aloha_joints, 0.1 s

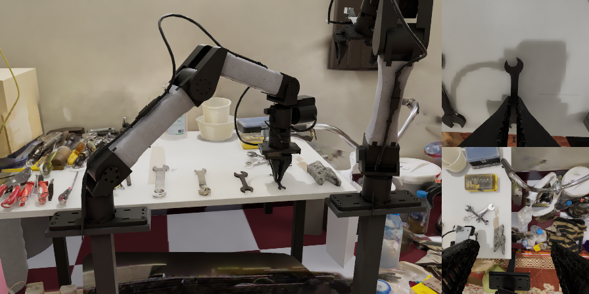R joints -15 78 98 -85 -7 -12, 272 -356 310, 43 2 -90, -2 -100 -3, 94. L joints -67 143 122 -70 0 -66, 189 -129 13, -1 1 -100, -2 -100 -1, 9. Camera -845 166 456, 94 -13 -32, -14 -99 0
[-1.164, 2.497, 2.130, -1.213, 0.006, -1.152, 0.10, -0.253, 1.355, 1.709, -1.488, -0.123, -0.203, 1.00]

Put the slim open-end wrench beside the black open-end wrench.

[-1.163, 2.498, 2.128, -1.211, 0.008, -1.151, 0.30, -0.253, 1.355, 1.709, -1.488, -0.123, -0.203, 1.00]
